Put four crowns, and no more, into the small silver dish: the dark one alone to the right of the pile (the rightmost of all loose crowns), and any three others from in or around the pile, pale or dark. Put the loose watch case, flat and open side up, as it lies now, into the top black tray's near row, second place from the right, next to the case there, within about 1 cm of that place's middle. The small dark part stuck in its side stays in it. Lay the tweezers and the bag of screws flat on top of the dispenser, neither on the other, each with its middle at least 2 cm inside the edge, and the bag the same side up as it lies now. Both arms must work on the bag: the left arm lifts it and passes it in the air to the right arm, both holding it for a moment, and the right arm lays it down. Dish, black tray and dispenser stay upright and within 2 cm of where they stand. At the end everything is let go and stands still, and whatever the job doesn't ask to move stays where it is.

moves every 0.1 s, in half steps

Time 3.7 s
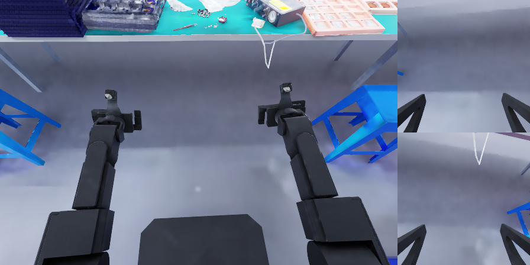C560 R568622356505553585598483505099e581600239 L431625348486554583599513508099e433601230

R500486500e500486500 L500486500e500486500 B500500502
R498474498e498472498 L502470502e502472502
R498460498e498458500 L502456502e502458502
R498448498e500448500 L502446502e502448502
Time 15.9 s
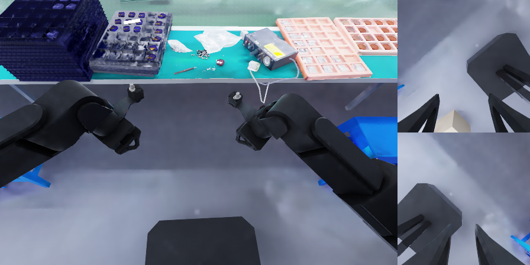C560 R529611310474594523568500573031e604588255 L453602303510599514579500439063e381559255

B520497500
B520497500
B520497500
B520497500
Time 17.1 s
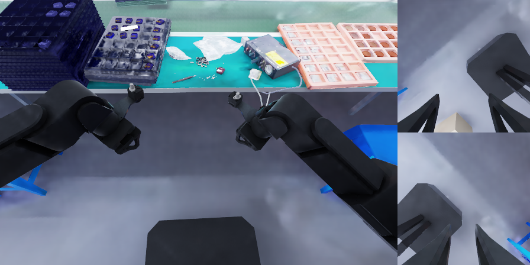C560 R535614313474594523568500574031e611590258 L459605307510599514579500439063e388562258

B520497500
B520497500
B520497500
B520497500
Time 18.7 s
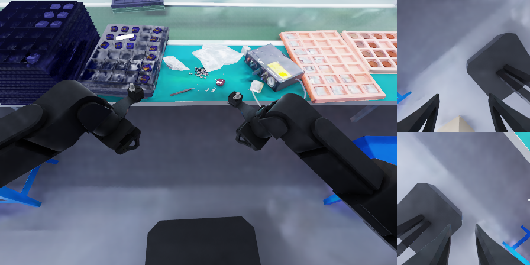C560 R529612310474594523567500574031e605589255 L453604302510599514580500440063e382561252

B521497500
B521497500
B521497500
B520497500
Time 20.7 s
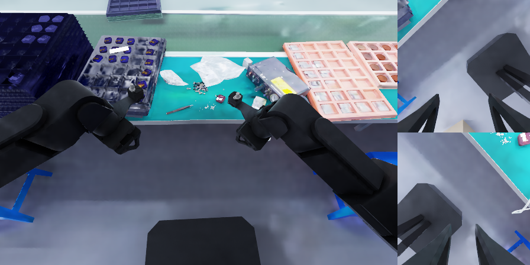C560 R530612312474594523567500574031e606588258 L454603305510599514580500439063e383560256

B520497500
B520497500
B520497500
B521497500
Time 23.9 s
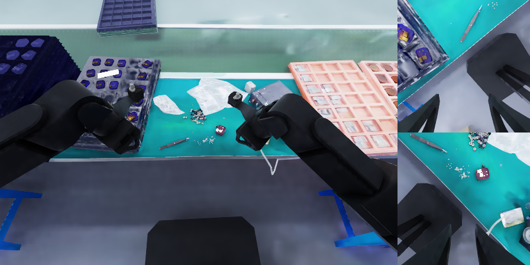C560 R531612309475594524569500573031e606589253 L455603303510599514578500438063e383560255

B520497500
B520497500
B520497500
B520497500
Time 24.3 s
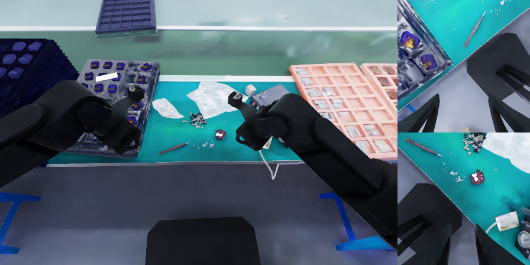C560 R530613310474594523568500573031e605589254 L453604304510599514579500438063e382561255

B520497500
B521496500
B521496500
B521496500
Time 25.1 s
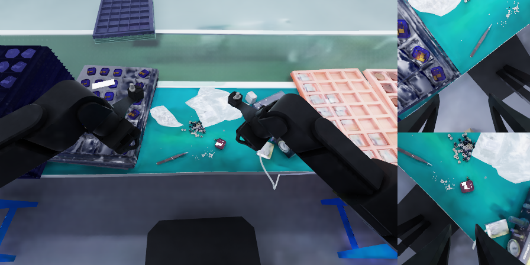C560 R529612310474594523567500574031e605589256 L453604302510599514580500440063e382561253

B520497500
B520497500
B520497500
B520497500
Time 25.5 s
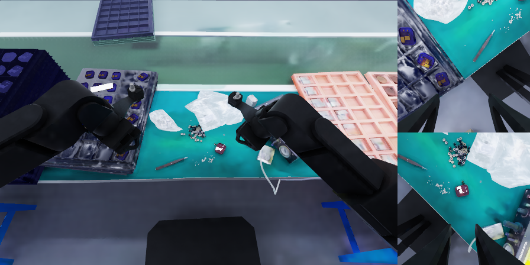C560 R531613310474594523567500574031e607589255 L455604303510599514579500439063e384561254

B521497500
B521497500
B521497500
B521497500
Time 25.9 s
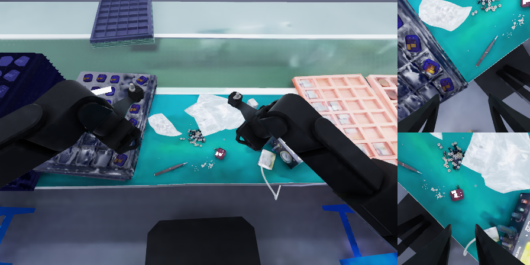C558 R532608316474594523567500574031e608585261 L456600309510599514580500439063e385557260

B520497500
B515497500
B510498500
B506498500
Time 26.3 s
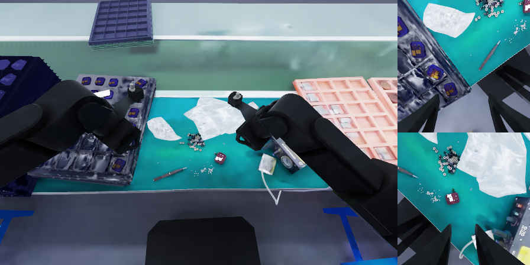C560 R534614314474594523568500574031e610591259 L458605307510599514579500439063e387563258

hold
hold
hold
hold
R480520503494506496485
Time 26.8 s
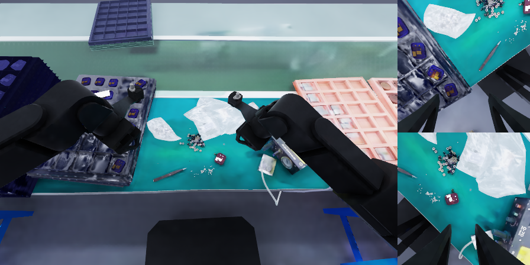C560 R534614314474594523568500574031e610591259 L458605307510599514579500439063e387563258

R462542506488514491485
R434556505484514491491e449500566
R428556505484512491500e445492576
R436554509484510489500
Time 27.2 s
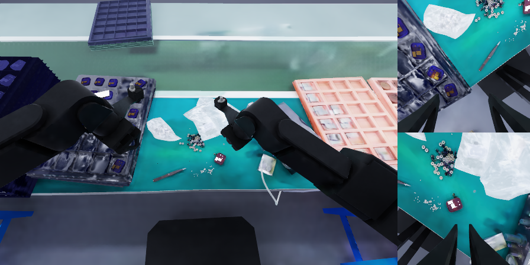C560 R527624316485597517577501564015e603590270 L458605307510599514579500439063e387563258

R452538504490506494500
R448540500490508494500e452498542
R450546502486512491500e446492550
R434554507484510489500
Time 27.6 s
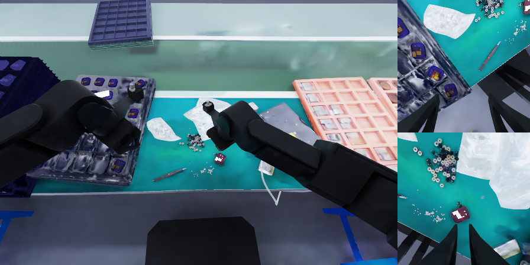C560 R522631317491599512582500558015e595590277 L458605307510599514579500439063e387563258

R446536502490508496500
R452538498490508494500e446494534
R458538502490510492500e448486542
R454538508490506492500
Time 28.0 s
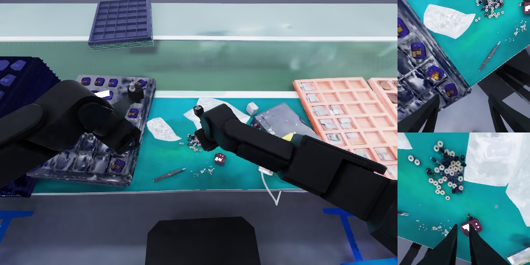C560 R513640319498600505587500550015e585589284 L458605307510599514579500439063e387563258

R448530502492506496500
R462526496492506496500e457488528
R474522497494502498500e473480531
R484514505
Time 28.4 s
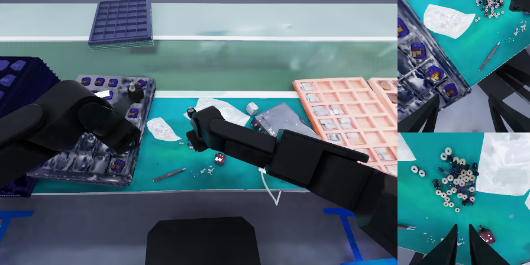C560 R509645320500600501588500547015e578587288 L458605307510599514579500439063e387563258

R484516499
R480518489498500500500
R477518487e479484521
R475518485e479480525
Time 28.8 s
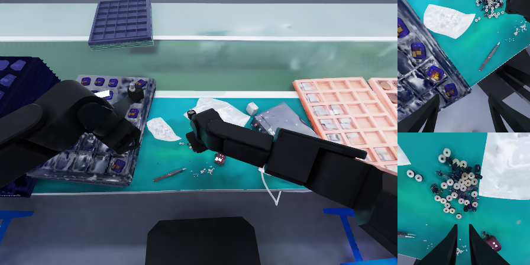C560 R508649319499600499589501545015e577586289 L458605307510599514579500439063e387563258

R486512499500496494500
R488504505
R482504493
R478500489e488494507
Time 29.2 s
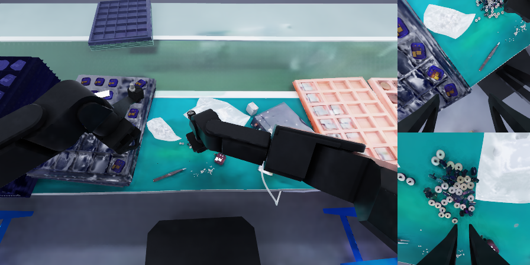C560 R509650320501600499590499545015e576585292 L458605307510599514579500439063e387563258

R478498489e488494507
R482494495
R482494497
R484496497
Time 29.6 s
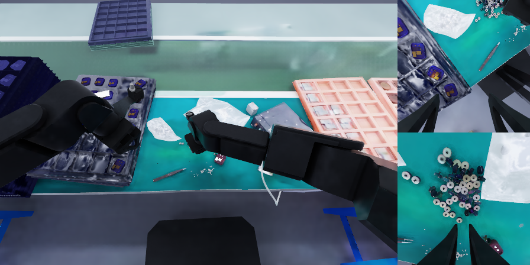C560 R507650319501600499589499545015e575584292 L458605307510599514579500439063e387563258

R490496498
hold
hold
hold
R500506498
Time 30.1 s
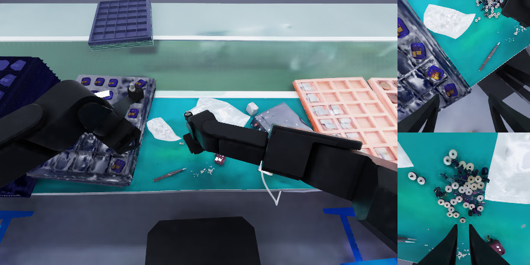C560 R506650319501600499589499546015e574584292 L458605307510599514579500439063e387563258

R500512498
R500512496
R500514494e498490510
R500514492e497486512
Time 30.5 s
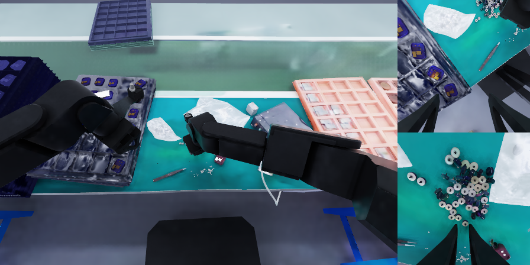C560 R506652319500600499589501545015e574584293 L458605307510599514579500439063e387563258

R504510502
R504506504
R504508500
R500508496
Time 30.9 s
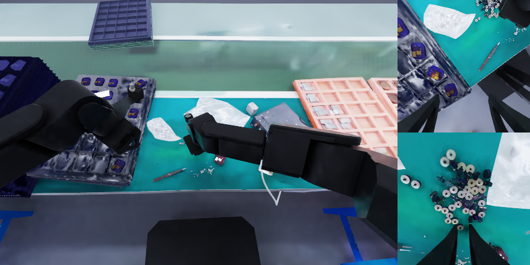C560 R506653320501600500589499546015e574583294 L458605307510599514579500439063e387563258

R500508496e498492508
R498506494e498492508
R502506494
R502504494
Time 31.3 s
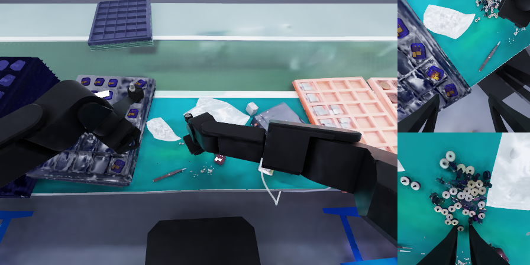C560 R506653320501600500589500546015e573581295 L458605307510599514579500439063e387563258

R502506494
R502506494
R502504494
R502504494
R502502494
R502498494
R500498496500498500495
R500498496500498500495
R502498498500500500495
R502498500500500500495
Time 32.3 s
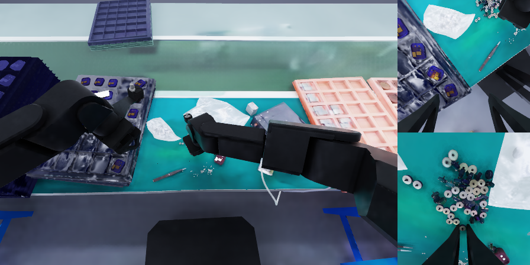C560 R506653319500600500589500546007e573581295 L458605307510599514579500439063e387563258

R502498500500500500495
R504498500500500500495
R504498500500500500495
R504498500500500500495
R504490502500500500508
R502482500
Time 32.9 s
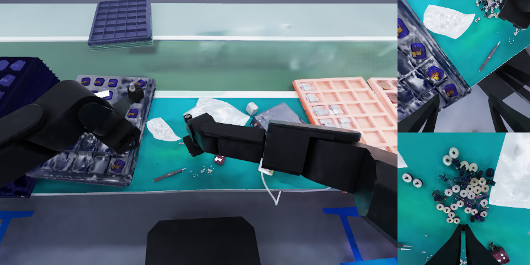C560 R506653319501600499589500546005e573581296 L458605307510599514579500439063e387563258

R500466502
R504456506e511464527
R505466514e511466527
R511478521
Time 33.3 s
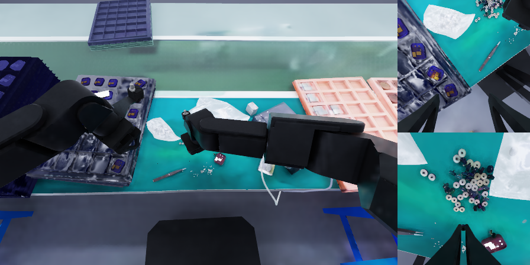C560 R505647318500600499588500547005e573578298 L458605307510599514579500439063e387563258

R512494509
R512500503
R512500503
R512500503
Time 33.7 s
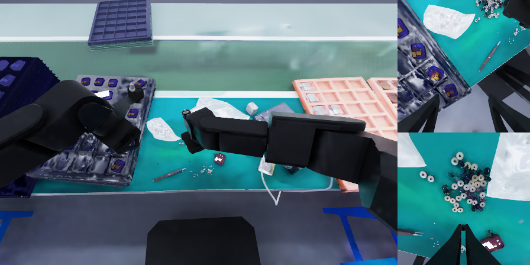C560 R505647319500600499589500547005e574577299 L458605307510599514579500439063e387563258

R508500502
R504498502
hold
hold
R524486495500492500500
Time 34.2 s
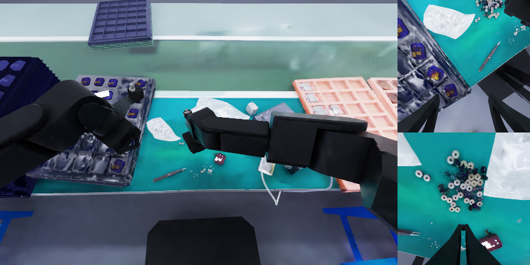C560 R506647319501600499588500547005e576577299 L458605307510599514579500439063e387563258

R547472488500484500500
R571474489502478500500
R572480493504476502500
R573488487502476500500e572456503
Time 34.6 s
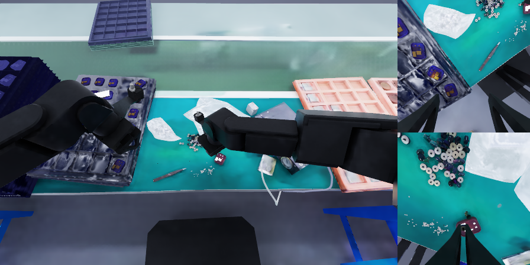C560 R519644315500600499580500560005e589572298 L458605307510599514579500439063e387563258

R545492490500484500500e540462510
R544488496502484498500
R548490490502480502500
R575496483500478500500
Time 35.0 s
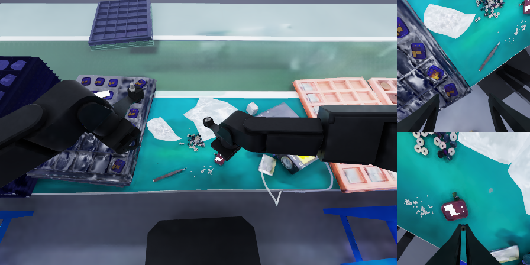C560 R529644312500600499571501570005e598567297 L458605307510599514579500439063e387563258

R560496495500488498500
R552492496502486498500
R550492490502478502500
R575494487502478500500
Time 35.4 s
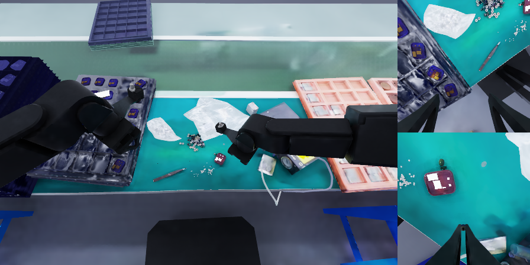C560 R541644310500600499561501579005e609561294 L458605307510599514579500439063e387563258

R562496497502488496500
R552494494500486498500
R550492490502478502500
R577494489502480498500
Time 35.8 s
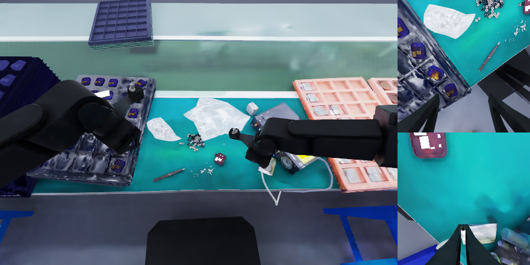C560 R553644307500600499550501587005e617556290 L458605307510599514579500439063e387563258

R562496497500490496500
R544502498502490498500
R534508498502484502500
R548512496500488498500
